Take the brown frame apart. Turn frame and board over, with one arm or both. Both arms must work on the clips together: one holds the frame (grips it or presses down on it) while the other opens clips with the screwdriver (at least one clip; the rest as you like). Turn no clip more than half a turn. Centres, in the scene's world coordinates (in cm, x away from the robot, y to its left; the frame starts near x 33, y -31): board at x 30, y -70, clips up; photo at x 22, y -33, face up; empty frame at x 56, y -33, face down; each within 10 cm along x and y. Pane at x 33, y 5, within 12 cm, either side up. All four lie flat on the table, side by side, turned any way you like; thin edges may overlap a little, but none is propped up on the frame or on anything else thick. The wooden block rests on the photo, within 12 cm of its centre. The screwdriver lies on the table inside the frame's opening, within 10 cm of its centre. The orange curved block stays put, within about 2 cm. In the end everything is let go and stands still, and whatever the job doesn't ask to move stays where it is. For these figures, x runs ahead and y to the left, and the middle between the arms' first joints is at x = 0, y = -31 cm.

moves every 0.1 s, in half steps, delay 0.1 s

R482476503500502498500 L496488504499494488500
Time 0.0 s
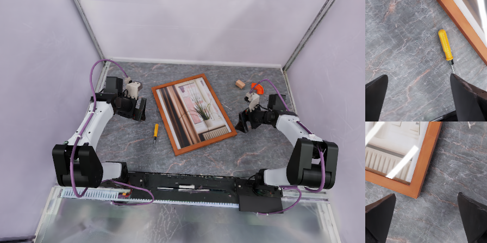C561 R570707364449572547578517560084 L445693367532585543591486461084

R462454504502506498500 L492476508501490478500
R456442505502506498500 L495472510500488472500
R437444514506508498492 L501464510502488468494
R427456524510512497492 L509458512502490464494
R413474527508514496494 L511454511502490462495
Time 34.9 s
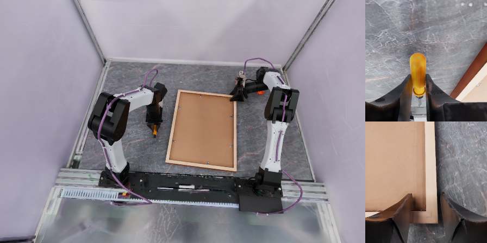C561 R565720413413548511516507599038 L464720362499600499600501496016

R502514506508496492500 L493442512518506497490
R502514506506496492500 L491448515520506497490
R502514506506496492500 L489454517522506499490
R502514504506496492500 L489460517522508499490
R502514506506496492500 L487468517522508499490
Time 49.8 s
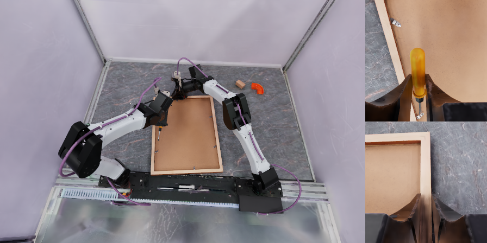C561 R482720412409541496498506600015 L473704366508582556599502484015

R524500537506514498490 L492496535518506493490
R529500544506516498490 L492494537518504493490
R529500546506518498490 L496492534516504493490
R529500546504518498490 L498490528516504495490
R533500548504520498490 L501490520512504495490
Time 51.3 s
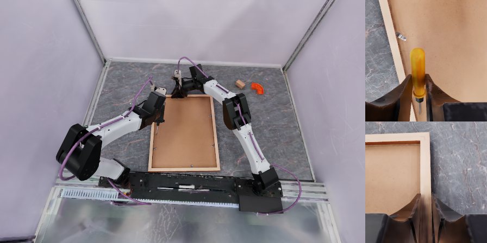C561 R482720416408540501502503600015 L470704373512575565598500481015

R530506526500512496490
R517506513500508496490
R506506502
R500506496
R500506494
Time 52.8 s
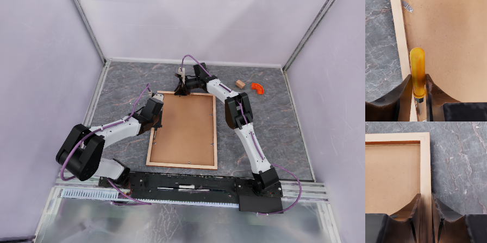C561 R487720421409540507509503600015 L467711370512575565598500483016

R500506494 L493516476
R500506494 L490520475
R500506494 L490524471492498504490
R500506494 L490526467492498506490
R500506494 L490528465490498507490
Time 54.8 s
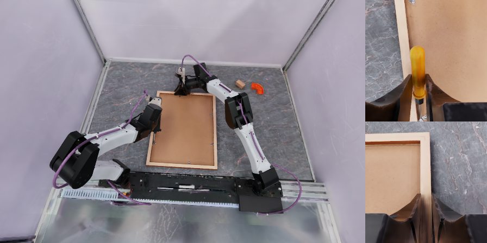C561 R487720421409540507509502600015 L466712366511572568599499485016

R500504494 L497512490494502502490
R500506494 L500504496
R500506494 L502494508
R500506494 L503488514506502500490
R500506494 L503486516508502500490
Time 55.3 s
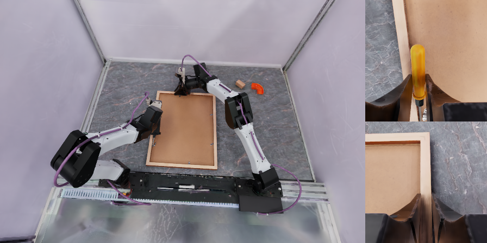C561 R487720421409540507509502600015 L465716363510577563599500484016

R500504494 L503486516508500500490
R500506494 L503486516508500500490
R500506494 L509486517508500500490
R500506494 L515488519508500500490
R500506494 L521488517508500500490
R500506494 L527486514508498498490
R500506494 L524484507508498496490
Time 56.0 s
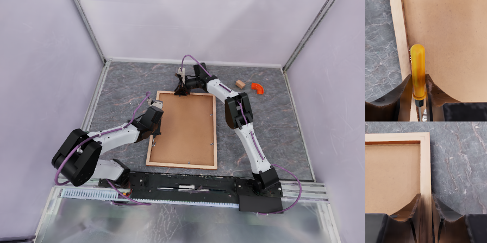C561 R487720421409540507509502600015 L466717363509577563598502482016

R500506494 L524484499508496494490
R500506494 L522460501506496492490
R500506494 L520436503505494490490
R500506494 L535404522505492490490
R500506494 L559378541509492487490
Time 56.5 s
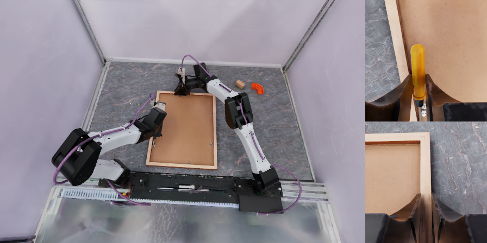C561 R487720421409540507509502600015 L467715361508578562598505480016

R500506494 L552402537507492488490
R500504494 L529446520504492492490
R500506494 L504490500498490496490
R500506494 L500498498498492496490
R500506494 L504492504502492494490
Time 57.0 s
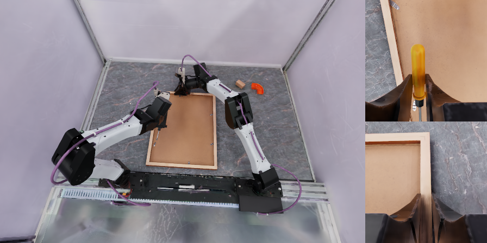C561 R487720421409540507509502600015 L473702365511576564598503480016

R500506494 L508488508504492492490
R500506494 L508488508504492492490
R500504494 L508488508504494494490
R500506494 L508488508504496496490
R500506494 L506488508
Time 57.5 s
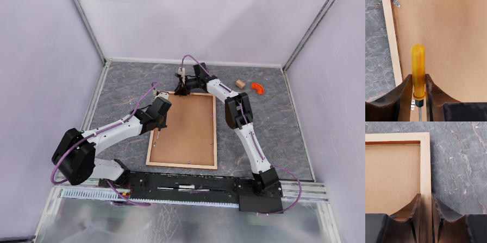C561 R487720421409540507509502600015 L473702365510576564599501483016

R500506494 L506490506
R500506494 L502496504
R500504494
R500504494
R500506494
R500502494498500496523 L512492531504518500490
R500500494498500496523 L522484561506534498490
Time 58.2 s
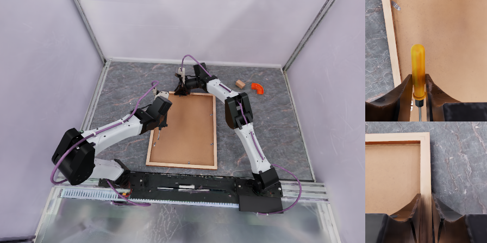C561 R487720421409540507509502600015 L474701366510576565599501484016

R514456493498500496521 L531478586508550496490
R525410476492494498500 L536472598510560493490
R560388466490496497500 L544470596510568493490
R590366461492498496500 L552468593512574493490
R615366451498498500500 L558472595512576493490
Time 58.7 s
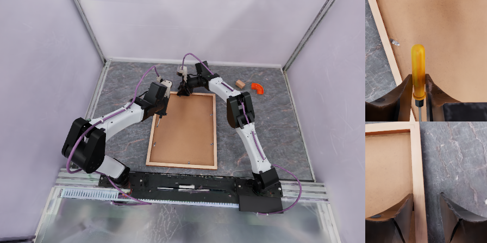C561 R496719422414549513517505598036 L477698384527574562592500460016

R625372446502496502500 L562476594512576491490
R619380445508494504500 L572486602512576491490
R609386445512494505500 L583492607511574489490
R600394432510498501500 L591500611509574487490
R594396422508502500500 L593506607507572488490
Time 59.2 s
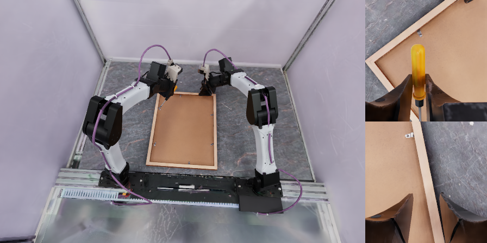C561 R525713416421558518528508596036 L487696406548570553574500433016

R569396414506510496500 L588510603505572488490
R547396409504514492500 L586512597503570488490
R514402407501520490500 L575530580501564488490
R493410408497524488500 L564550560497560490490
R478420407495528488500 L537580518492546492490
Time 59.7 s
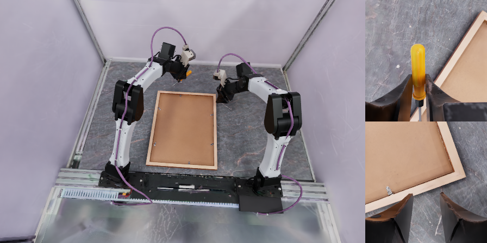C561 R546708398438573528547506588036 L506699435569562537545504411016

R466426408493530488500 L517598489490532495490
R464432408493532488500 L506600470488522497490
R469434410491536488500 L511582479494516494490
R470440404489538489500 L524568497499514490490
R468448400485538491500 L530572498499512490490
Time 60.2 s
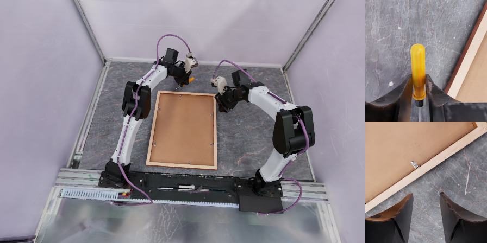C561 R547704383459585534565501576036 L508714435571565528537500407016

R452458395482540493500 L522556495497510490490
R438466394478542497500 L515544489498510492490
R419476391474544502500 L511530485496510494527
R413484389472546506500 L509522483494510494527
R409486387470548508500 L494480474494508494525
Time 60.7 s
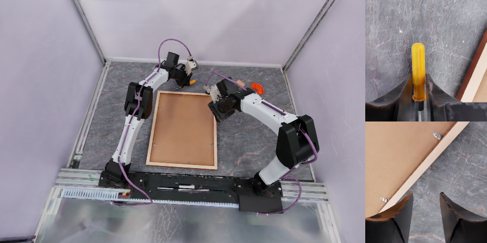C561 R541703367482593532582497557036 L510720437572563529536502407028

R407486387470550508500 L480434467494508494500
R405490387468550508500 L469408456488490499500
R403490390466552508500 L463376452488474503500
R399486394466554508500 L465374454486450507500
R399482394468554508500 L466396462485432513500
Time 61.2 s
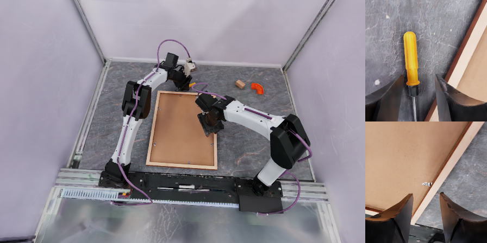C561 R528708347498598519596497529036 L505714431568568529543495410042

R399482390466554508500 L470436460477420515500
R401482384464554508500 L473470454473416520500
R407494383466550508500 L469486452469410520495
R409506383466546508500 L459482450469408522495
R420524395473532512500 L451470451471404522495
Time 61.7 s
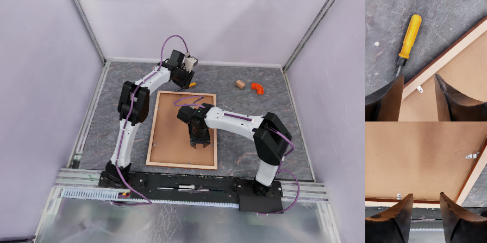C561 R516712334506599509600494504036 L504710424544579543576493435039

R428534408477522513500 L449458453473404522500
R444518431483514517500 L456460463479410519500
R455502447485508517500 L458482466479416519500
R459484458485504519500 L461536476479438517500
R462476462485500519500 L463586486479460515500
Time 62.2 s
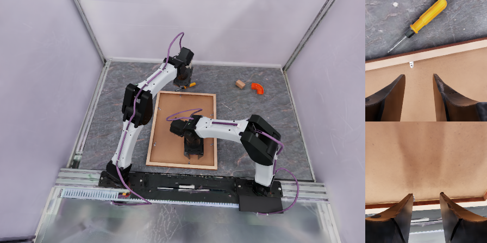C561 R511720326509600505599492492036 L501703420515586548598495479036

R466476460485498517500 L467584486483476513500
R468476460483498515500 L473552488488486509500
R472476462485498515500 L479518491494490506500
R476478471487498513500 L482504497498494504500
R483478481491500511500 L482504495498494504500
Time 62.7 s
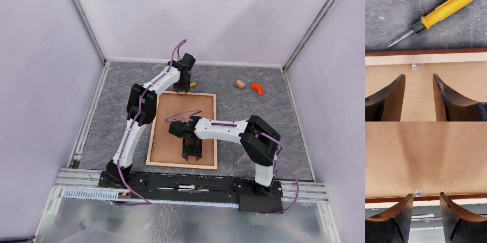C561 R509720323505600502600495492036 L499714418505590543600499490036

R487480491494500508500 L484504495498496504500
R492482496498500506500 L486502495
R494486500 L492496496
R498492502 L494492498
R500496502 L496494498
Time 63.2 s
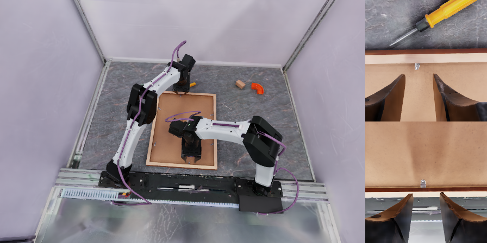C561 R507717321501600498600499492036 L498715418503591542600501492036

L498492498
L500490500
L500490500
L500490500
L500490500
L500490500
L500490502
L500490502
L500490502
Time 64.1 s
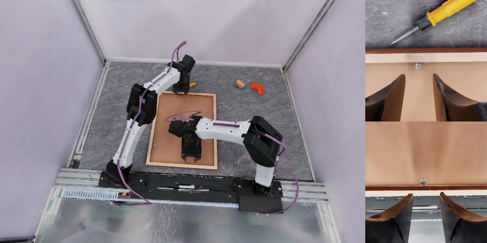C561 R507717321501600498600499492036 L497715417502591541600501492036

L502492502
L502492502
L500496502
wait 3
R494510502 L500514506500498500500
R490518505500502500500 L499524510500496500500
R488522505 L499528510
R488528505 L499536512
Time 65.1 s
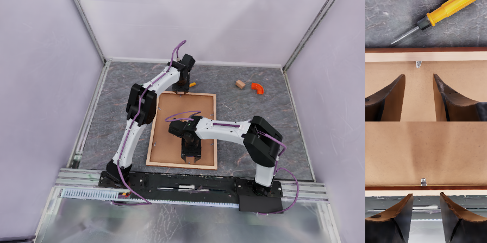C561 R507717321501600498600499492036 L497714417502591542600501492036

R490534505 L501542510
R494540504 L502548508
R496538502 L500548504
R500540502 L500552502
R504544500498502494500 L500556500496496502500
